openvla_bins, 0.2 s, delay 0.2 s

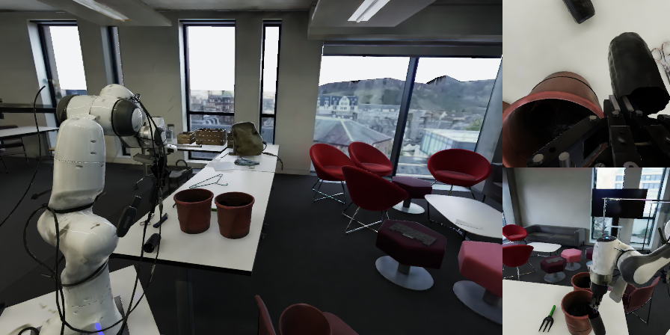R -462 86 1275, -2 94 33, -87 -18 47, 4. Camera 735, 3 -96 -28

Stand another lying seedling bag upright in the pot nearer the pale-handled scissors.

138 117 134 143 104 118 0
